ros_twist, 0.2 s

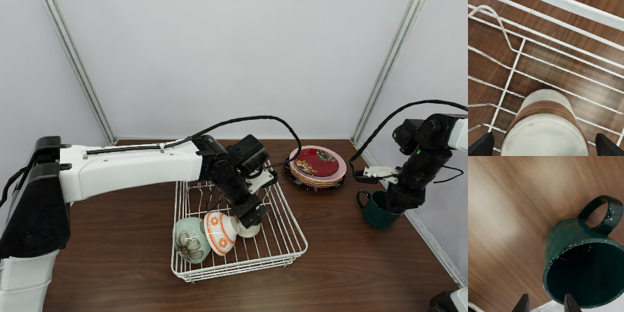R 270 -422 118, 2 -1 -100, 81 -59 2, 29. L 264 -34 109, 20 -34 -92, -86 -51 0, 86. Camera -87 5 582, 77 0 -63, 0 -100 0

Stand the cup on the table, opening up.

right_twist: {linear: {x: 0.001, y: 0.000, z: 0.002}, angular: {x: 0.00, y: 0.00, z: 0.00}}
right_gripper: {position: 0.030}
left_twist: {linear: {x: 0.000, y: 0.000, z: 0.003}, angular: {x: 0.00, y: -0.02, z: 0.00}}
left_gripper: {position: 0.086}
